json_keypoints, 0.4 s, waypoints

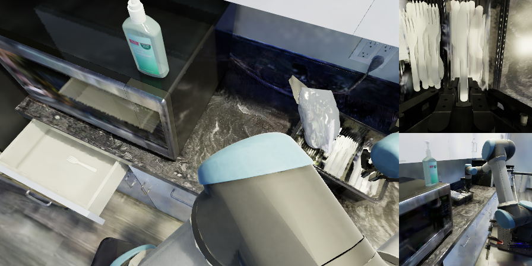R 517 -448 291, -1 1 -100, -36 -93 -1, 13. Camera 158 -32 984, 48 11 -87, 23 -97 0
{"arm": {"points": [517.7, -449.3, 411.4, 522.8, -432.6, 291.5, 511.1, -463.6, 291.3]}}

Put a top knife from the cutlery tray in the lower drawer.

{"arm": {"points": [406.3, -351.5, 538.2, 405.7, -340.9, 418.2, 406.0, -360.9, 418.1]}}
